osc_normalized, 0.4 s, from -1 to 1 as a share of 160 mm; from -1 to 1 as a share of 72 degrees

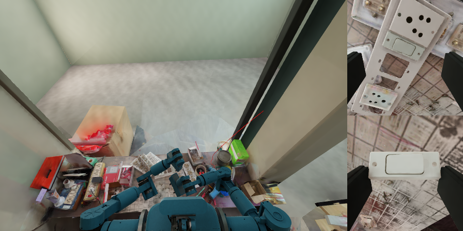R 295 46 80, 11 27 -96, -87 -43 -22, 56. L 456 36 107, 9 6 -99, -78 -62 -11, 66. Camera -60 22 1265, 69 0 -73, -2 -100 -2

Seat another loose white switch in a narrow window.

[0.306, -0.174, 0.092, -0.114, -0.313, 0.480, -0.38, 0.001, -0.081, 0.229, -0.180, 0.022, 0.558, -0.84]
